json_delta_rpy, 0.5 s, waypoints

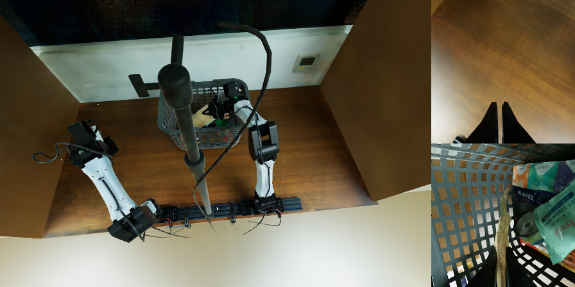R 460 -13 193, 21 81 -55, -13 -54 -83, 8. L 224 396 302, 47 31 -83, 54 -84 0, 5. Camera -164 -29 1014, 47 -3 -88, -8 -100 -1

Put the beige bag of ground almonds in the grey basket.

{"right": {"position": {"x": 9.2, "y": 0.1, "z": -4.2}, "rotation": {"roll": 0.3, "pitch": -2.1, "yaw": -1.0}, "grip": 0.00}, "left": {"position": {"x": 0.0, "y": 0.0, "z": -0.1}, "grip": 0.04}}
